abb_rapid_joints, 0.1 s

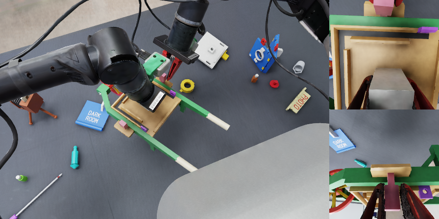R joints 46 157 -97 30 -77 119, 471 -55 272, -25 46 -85, -88 -47 1, 15. L joints -51 162 -71 -1 78 -33, 418 20 273, 11 -20 -97, -86 -51 1, 32. Camera 169 79 783, 37 -16 -91, -40 -92 0
T_ROB_R: MoveAbsJ [45.7,156.9,-97.4,30.2,-76.5,118.8], vmax, fine, tool0;
T_ROB_R: g_MoveTo 14.9;
T_ROB_L: MoveAbsJ [-51.0,161.8,-71.0,-1.2,78.2,-32.8], vmax, fine, tool0;
T_ROB_L: g_MoveTo 32.0;

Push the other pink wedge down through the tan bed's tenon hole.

T_ROB_R: MoveAbsJ [44.3,157.2,-97.3,29.2,-76.0,118.9], vmax, fine, tool0;
T_ROB_R: g_MoveTo 0.0;
T_ROB_L: MoveAbsJ [-51.1,161.6,-70.8,-1.1,77.6,-32.8], vmax, fine, tool0;
T_ROB_L: g_MoveTo 0.0;
